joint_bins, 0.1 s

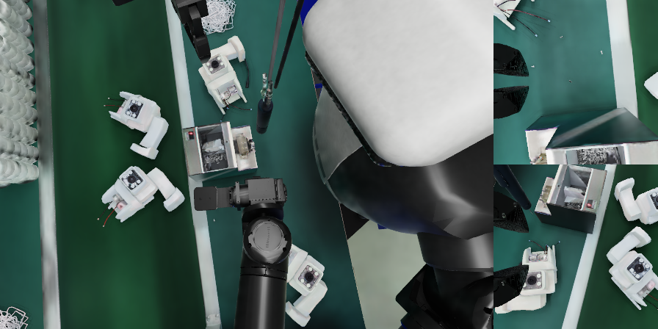R joints 69 -96 -71 -114 -153 73 -48, 295 -292 263, 0 24 -97, 26 -94 -23, 45. L joints 96 142 61 -136 150 -10 70, 217 52 115, 1 -4 -100, -10 -99 4, 12. Camera 245 91 894, -3 -16 -99, -99 15 0

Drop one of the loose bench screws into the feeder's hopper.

128 128 128 128 128 128 128 125 130 127 125 129 127 127 127 32
